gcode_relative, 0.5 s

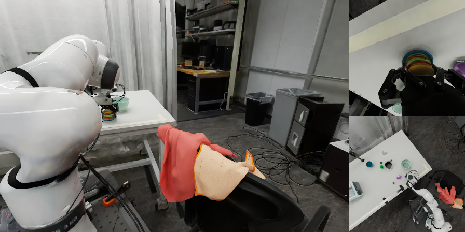R 744 -369 20, 16 -13 -98, 61 79 -1, 81. Camera -387 -27 456, 73 -58 -36, -62 -78 0

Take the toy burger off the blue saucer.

G91 G1 X1.1 Y-0.3 Z1.5 A-0.3 B0.0 C0.1 S34.9
